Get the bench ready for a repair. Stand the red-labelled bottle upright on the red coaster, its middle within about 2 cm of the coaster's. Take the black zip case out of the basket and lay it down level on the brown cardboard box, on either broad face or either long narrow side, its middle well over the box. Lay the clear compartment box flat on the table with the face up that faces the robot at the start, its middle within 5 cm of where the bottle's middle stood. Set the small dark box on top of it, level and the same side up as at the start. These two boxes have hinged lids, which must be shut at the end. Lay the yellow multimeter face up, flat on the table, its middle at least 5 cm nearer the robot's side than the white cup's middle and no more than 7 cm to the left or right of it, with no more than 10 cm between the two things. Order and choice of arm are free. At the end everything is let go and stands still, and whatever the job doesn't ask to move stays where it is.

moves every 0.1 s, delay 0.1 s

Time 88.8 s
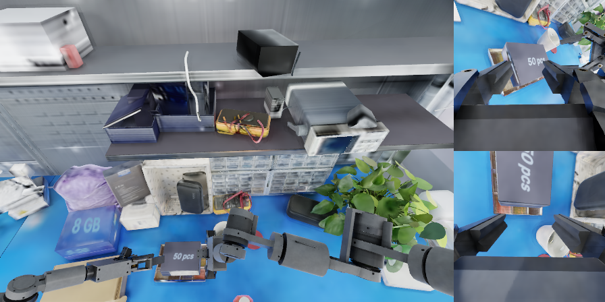C545 R477711325475591533498465594073e575637290 L435705320565565540576443469050e316613257 E500543

R500498503500504503500e504504494
R503491514500513511500e516515478
R517485533502523518500e531524460
R541483550505529519500e539525451
R560487554506528515500e538520453
R553493538505519508500e526511467
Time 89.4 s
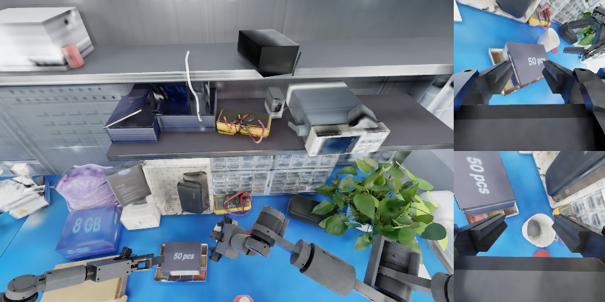C545 R488704342467582548539465585073e585645277 L435705320565565541576443469050e316613257 E500543

R525498514502508502500e511504486
R505501501
hold
hold
hold
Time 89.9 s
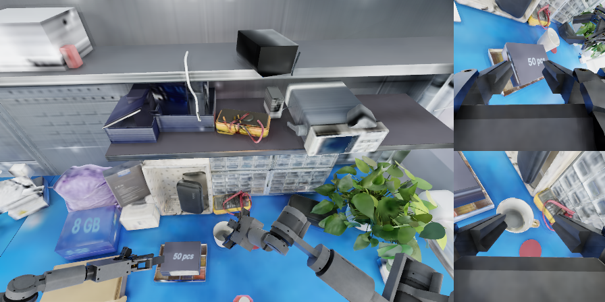C545 R499703349471579554551465579073e591647269 L435705320565565541576443469050e316613257 E500543

R499501506500502502500e499500500
R496501522500505505500e493499502
R493502540499510510500e486496506
R492503555498514514500e481494509
R493506562498517517500e476492510
R494508562497519519500e474490511
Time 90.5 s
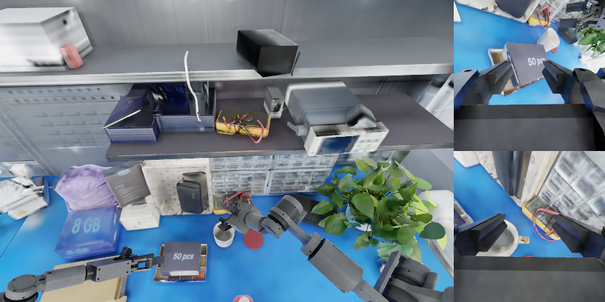C545 R495704368467574558569477569073e585645272 L435705320565565541576443469050e316613257 E500543

R495511556496519520500e474489511
R495513548496518521500e475489511
R495514536496517519500e478489509
R496513524496515516500e482490508
R494510515497510512500e486492506
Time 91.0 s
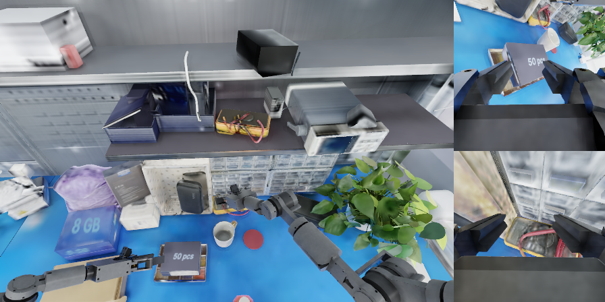C545 R493711393463566565590510541073e573640277 L435705320565565541576443469050e316613257 E500543

R496506508498506508500e492495504
R498501503499502503500e497498501
hold
hold
hold
